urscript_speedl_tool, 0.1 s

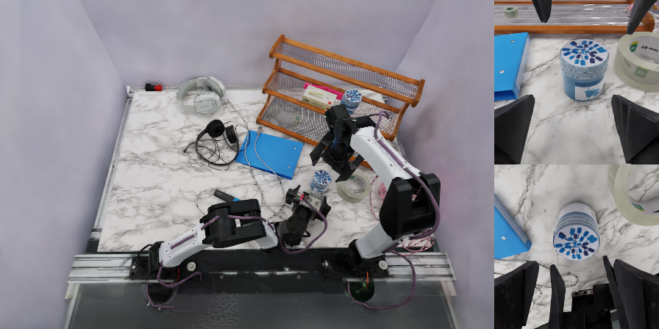R 273 840 459, 11 98 17, 75 3 -66, 84. L 226 902 401, 46 -3 89, 89 -2 -46, 89. Camera 956, 0 87 49, 100 -1 0

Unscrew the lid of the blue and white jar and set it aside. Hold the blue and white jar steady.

speedl(in_tool([0.000, 0.000, 0.000, -0.01, -0.20, 0.02]), a=5) # right
rq_move(15) # right
speedl(in_tool([-0.009, 0.012, 0.012, 0.00, 0.00, 0.00]), a=5) # left
rq_move(0) # left
